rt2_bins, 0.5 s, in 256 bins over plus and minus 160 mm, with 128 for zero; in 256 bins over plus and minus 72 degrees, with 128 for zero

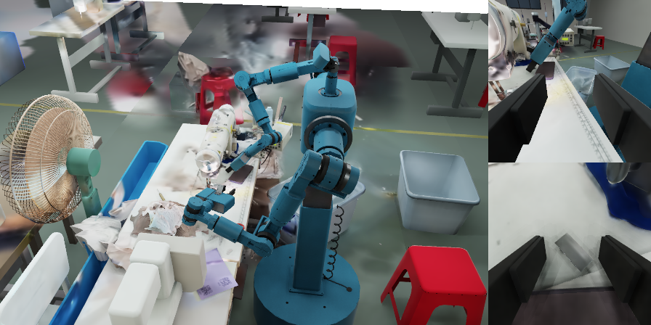R 441 -260 18, 63 -21 -75, -31 -95 0, 48. L 389 99 151, -35 -92 -20, -94 35 1, 40. Camera 119 1552 1308, 11 -82 -56, -99 -14 0

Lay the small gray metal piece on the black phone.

0 128 128 124 128 128 128 83 128 128 128 128 128 128 115
